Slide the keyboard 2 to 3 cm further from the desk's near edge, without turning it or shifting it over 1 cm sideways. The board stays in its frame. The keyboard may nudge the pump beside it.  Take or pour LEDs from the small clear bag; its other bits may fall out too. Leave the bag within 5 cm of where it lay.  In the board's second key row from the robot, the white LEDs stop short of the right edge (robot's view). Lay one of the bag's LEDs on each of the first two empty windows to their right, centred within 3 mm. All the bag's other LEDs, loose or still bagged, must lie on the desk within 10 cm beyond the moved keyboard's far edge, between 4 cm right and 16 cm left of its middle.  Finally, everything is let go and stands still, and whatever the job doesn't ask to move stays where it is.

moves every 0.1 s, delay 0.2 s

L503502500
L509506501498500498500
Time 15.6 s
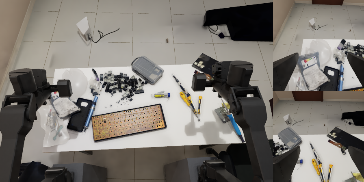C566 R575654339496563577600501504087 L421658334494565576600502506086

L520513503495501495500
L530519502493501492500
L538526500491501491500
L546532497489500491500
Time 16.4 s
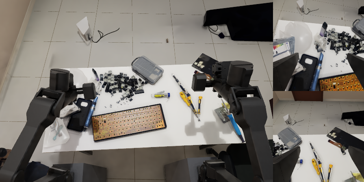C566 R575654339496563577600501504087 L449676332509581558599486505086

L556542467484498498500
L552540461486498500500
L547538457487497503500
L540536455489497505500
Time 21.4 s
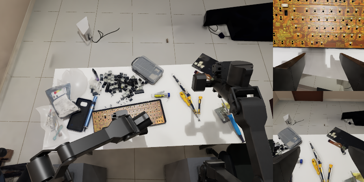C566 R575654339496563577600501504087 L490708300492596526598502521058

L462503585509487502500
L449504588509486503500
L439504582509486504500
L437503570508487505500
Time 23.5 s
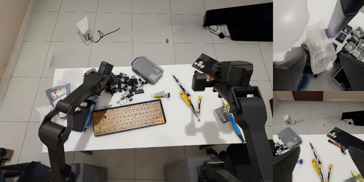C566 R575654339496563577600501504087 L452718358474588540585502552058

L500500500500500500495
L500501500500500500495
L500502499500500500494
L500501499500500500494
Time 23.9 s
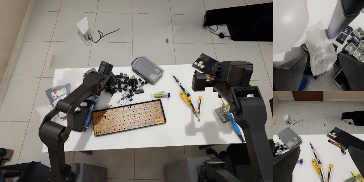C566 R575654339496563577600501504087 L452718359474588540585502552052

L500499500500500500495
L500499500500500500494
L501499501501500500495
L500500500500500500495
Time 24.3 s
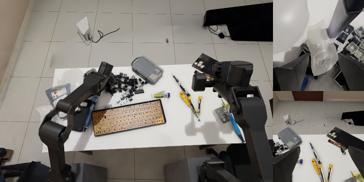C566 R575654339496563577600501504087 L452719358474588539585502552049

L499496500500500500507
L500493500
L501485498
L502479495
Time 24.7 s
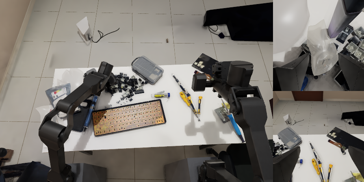C566 R575654339496563577600501504087 L452718358474588540585502552049

L509469481496500497500
L515463469492500495500
L511475477494500496500
L504492492
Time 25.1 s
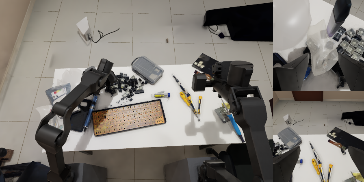C566 R575654339496563577600501504087 L455706352477591535586502552049

hold
hold
hold
hold
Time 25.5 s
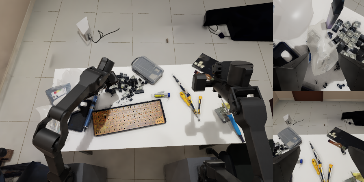C566 R575654339496563577600501504087 L456704350478592533585501552049

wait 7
L502501501500502500500
L506503501500506500500
L512505502499512499500
L518507502499518499500
L523508502500523498500
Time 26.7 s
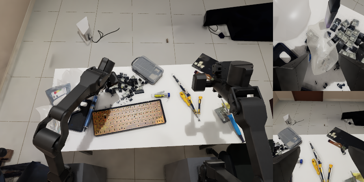C566 R575654339496563577600501504087 L458705351481592535589501545049

L527509502501527498500
L530509501502530498500
L531508501504532499500
L532508499505534499500
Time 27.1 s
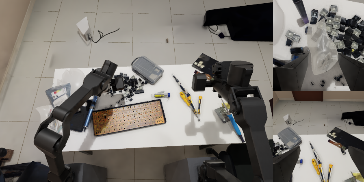C566 R575654339496563577600501504087 L470709351500592539600498505049

L532506498506533499500
L530504498507532499500
L528503497508529500500
L524502496508526500500
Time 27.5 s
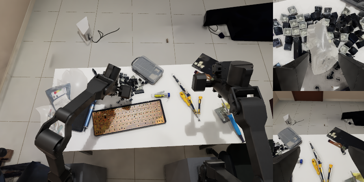C566 R575654339496563577600501504087 L480712350518589542594497465049

L520501496508522500500
L514500497506516500500
L508499498504509500500
L504499499501503499500
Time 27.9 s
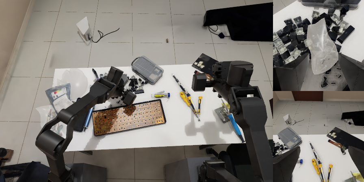C566 R575654339496563577600501504087 L488713348532585542578502438049

hold
hold
hold
hold
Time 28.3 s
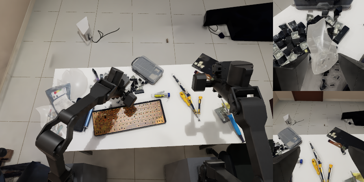C566 R575654339496563577600501504087 L489713348533584542576502436049

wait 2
L495502499504500497500
L490504496507501494500
L491504497506500496500
L492501498503500498500
L491500498
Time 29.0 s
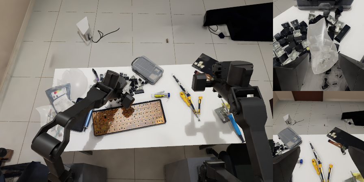C566 R575654339496563577600501504087 L486714347538579547577502436049

L488500497
L488500497501501499500
L488500497
L487501497
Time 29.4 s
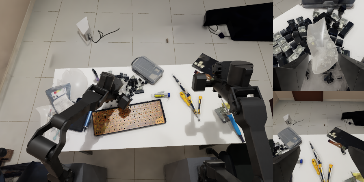C566 R575654339496563577600501504087 L482713346539578548577502436049

L487501497501500500500
L487500497502500499500
L487501497
L487501497501500499500
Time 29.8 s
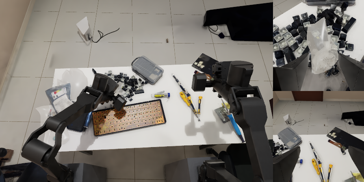C566 R575654339496563577600501504087 L477713345540577550577502436049

L488500497
L488500497502500499500
L488500497
L487501497502500498500
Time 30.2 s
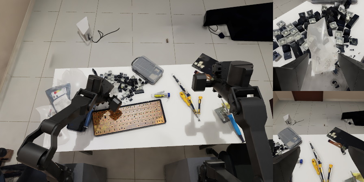C566 R575654339496563577600501504087 L472713344541576551577502436049

L488500497
L488500496502501499500
L488499497502501499500
L488501497
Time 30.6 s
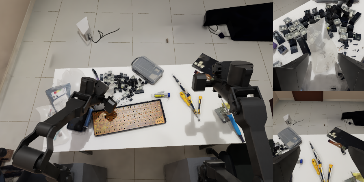C566 R575654339496563577600501504087 L467713343542573553577502436049

L493501498
L495500498503500498500
L495498497505500496500
L495497498505500495500
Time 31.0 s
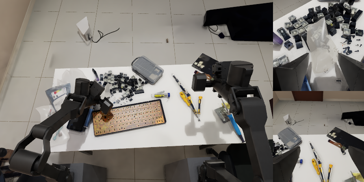C566 R575654339496563577600501504087 L463713342544572554577502436049

L497498499504500496500
L499496500
L500493500
L499482506495500504500
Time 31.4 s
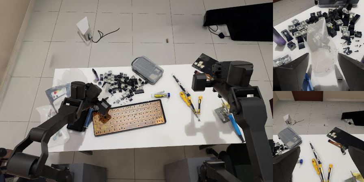C566 R575654339496563577600501504087 L462712342547565559577502436049

L499471511490500508500
L500479507493500506500
L500493503
hold
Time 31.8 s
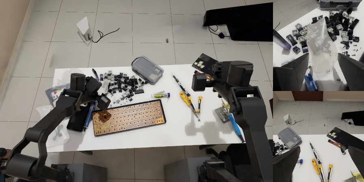C566 R575654339496563577600501504087 L462703345542574553577502436049

L500502500
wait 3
L500501500499499500500
L500501501497496499500
L499502503495493499500
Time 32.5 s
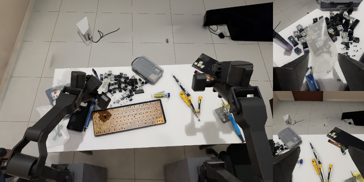C566 R575654339496563577600501504087 L462703345542573553577502436049

L498504504492489499500
L497504505490486499500
L496505505488482499500
L496505505487480499500
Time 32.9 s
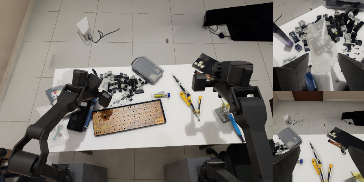C566 R575654339496563577600501504087 L461705347535579550587494450049

L496505505487478500500
L495505505488476500500
L495504504488475501500
L494503504489474502500
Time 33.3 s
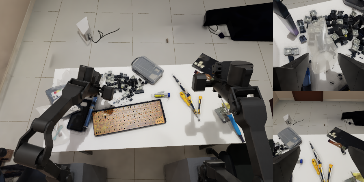C566 R575654339496563577600501504087 L460707349521587545597488477049

L494502503491473502500
L493501502493474503500
L493500502494475503500
L494498501495476504500
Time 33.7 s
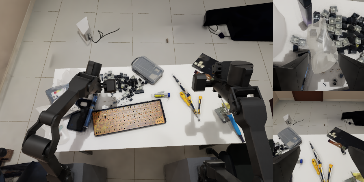C566 R575654339496563577600501504087 L458708351503592538598491515049

L495498501497478504500
L495498500498481504500
L496498501499484504500
L496497501500487503500
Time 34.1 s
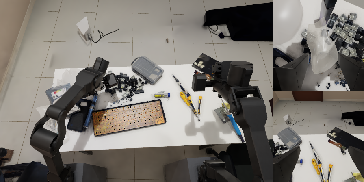C566 R575654339496563577600501504087 L456707352485594531589499546049

L497498500500490502500
L498499500500494501500
hold
hold
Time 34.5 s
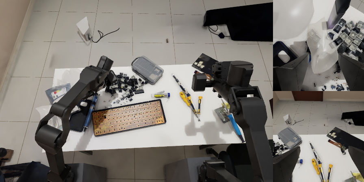C566 R575654339496563577600501504087 L455706352479593529583501556049

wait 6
L499505503500500500490
L497509506
L497512508500500501460
L497512507500501501460
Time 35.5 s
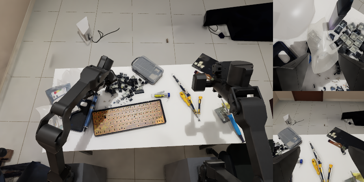C566 R575654339496563577600501504087 L454708353478593530582501557047

L497512508500500500460
L497512508500500500460
L496513508500500500460
L498511508
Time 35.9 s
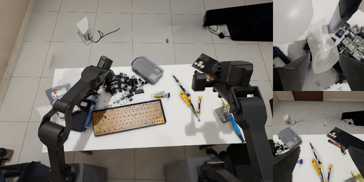C566 R575654339496563577600501504087 L453713356477593529582502557046

L499509505
L499509503
L500507502
L499505500
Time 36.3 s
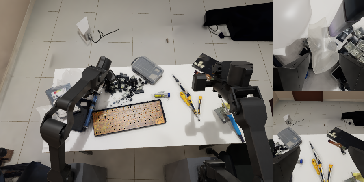C566 R575654339496563577600501504087 L452717358478593530583502556046

L500504500499500500514
L500503499499500500514
L500502499499500500513
L500502499
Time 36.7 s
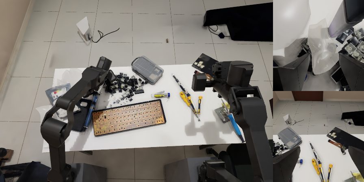C566 R575654339496563577600501504087 L452718359478593530583502556059

hold
hold
hold
hold
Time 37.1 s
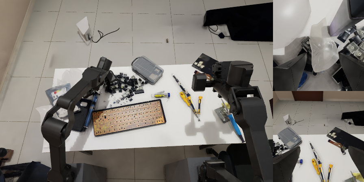C566 R575654339496563577600501504087 L452718358478593529583502556057

L501493498
L502487495
L504477493
L506472491
L504474491500500500460
L504479493500500500460
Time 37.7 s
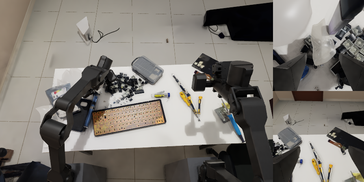C566 R575654339496563577600501504087 L454711356478593529583502556057

L501489497500500500470
L501496499500500500492
L500500500500500500508
hold
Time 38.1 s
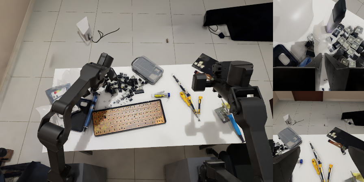C566 R575654339496563577600501504087 L455705354478593529583502556015

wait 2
L500501500
L501502499499504500500
L502502498497507501500
L503503497496511502500
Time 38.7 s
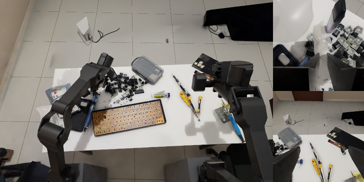C566 R575654339496563577600501504087 L455705354478593529583502555012

L504504496495514503500
L505506494494517503500
L505507494493520503500
L506508493493522503500
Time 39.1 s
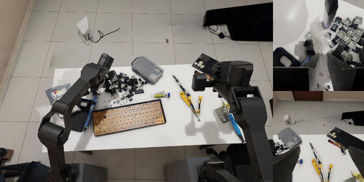C566 R575654339496563577600501504087 L456707352481594526592508538012

L507508492492524504500
L507509492492525504500
L508508491492527503500
L507509491492528502500
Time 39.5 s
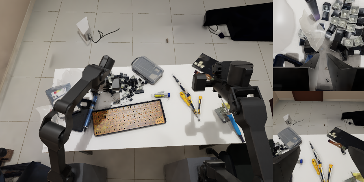C566 R575654339496563577600501504087 L459710349485596521599514505012

L508509490492528502500
L507508490492528502500
L508508490493528502500
L507508490493528501500
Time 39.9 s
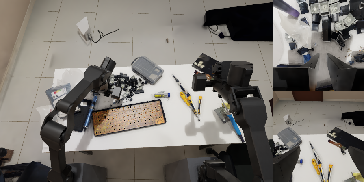C566 R575654339496563577600501504087 L462713345490598515593515466012

L507506491494527500500
L506505491494525500500
L506506492495523500500
L506505493496521499500
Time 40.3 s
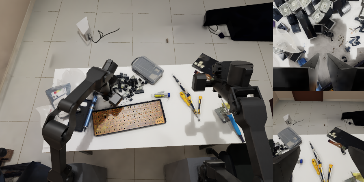C566 R575654339496563577600501504087 L465716341495600508571509430012

L505504493496519499500
L505504494496516499500
L503503495497513499500
L502502497499509499500
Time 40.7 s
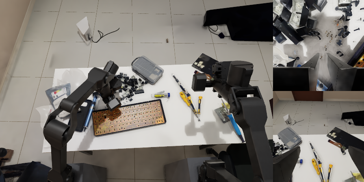C566 R575654339496563577600501504087 L466718338498600503554504416012

L502501498500506500500
hold
hold
hold
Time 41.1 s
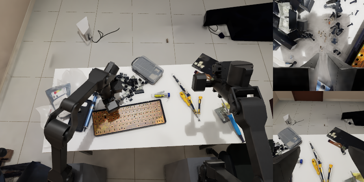C566 R575654339496563577600501504087 L467718337499600502546502411012

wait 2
L499501501
L499503501
L499505500
L499505500
L499506500
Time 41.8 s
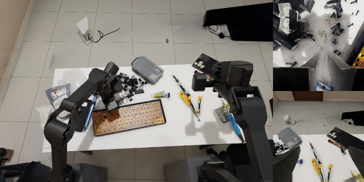C566 R575654339496563577600501504087 L467719337499600502546502411012

L499505500
L500505499
L500505500
L500505500
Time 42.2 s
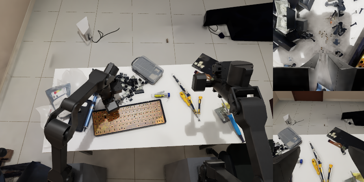C566 R575654339496563577600501504087 L466721337499600502546502411012

L500504500
L499504500
L500502500
hold
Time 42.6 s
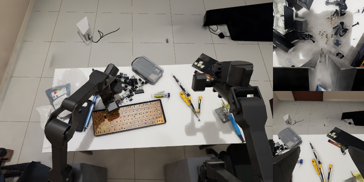C566 R575654339496563577600501504087 L466722337499600502546502411012

hold
hold
L500501499500500499493
L500501499500500499493
hold
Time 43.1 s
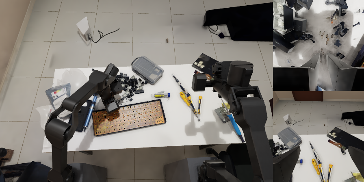C566 R575654339496563577600501504087 L467722337499600502546502411004

L499501500499500501505
hold
hold
L500495500
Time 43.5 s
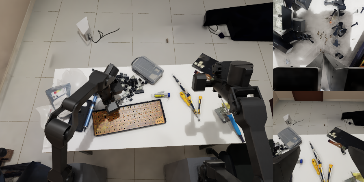C566 R575654339496563577600501504087 L467722337500600501546501411002

L500490499
L500474499
L500461499
L500471499
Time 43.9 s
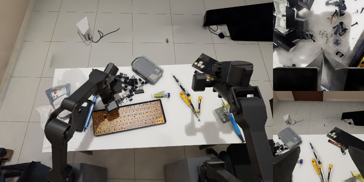C566 R575654339496563577600501504087 L467718338499600502546502411002

L500490500
hold
hold
hold
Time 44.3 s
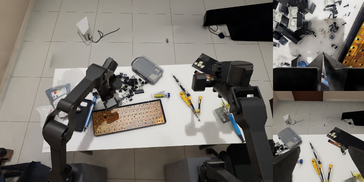C566 R575654339496563577600501504087 L466711337499600501546502411002

hold
L509499499501501500500
L529500496502504500500
L557503490502508500500
L579505482503511499500
L591505470504513498500
